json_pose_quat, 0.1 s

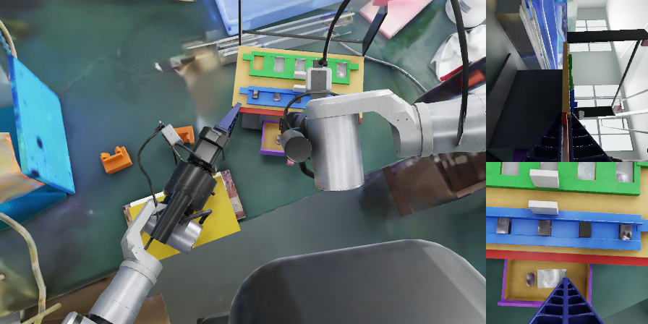R 400 -139 129, 45 -10 -89, -18 -98 2, 1. L 468 -1 106, 82 -57 0, 0 0 100, 8. Camera 152 36 919, 24 -4 -97, -15 -99 0
{"right": {"position": [0.400, -0.139, 0.129], "rotation": [0.031, 0.968, -0.087, 0.235], "gripper": 0.001}, "left": {"position": [0.468, -0.001, 0.106], "rotation": [0.627, 0.626, 0.330, 0.325], "gripper": 0.008}}

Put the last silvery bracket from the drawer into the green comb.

{"right": {"position": [0.419, -0.132, 0.138], "rotation": [0.026, 0.966, -0.008, 0.256], "gripper": 0.000}, "left": {"gripper": 0.000}}
